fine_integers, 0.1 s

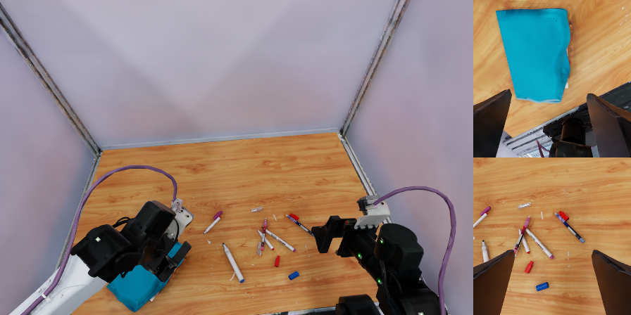R 194 -271 215, 90 16 -41, 6 -97 -25, 87. L 184 189 176, 40 -10 -91, -65 -74 -21, 87. Camera -46 -12 830, 64 -4 -77, -9 -100 -2
19447,-27074,21450,-24507,1252,-15417,8720,18413,18947,17633,-27980,11174,-6428,8685

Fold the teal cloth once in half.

done
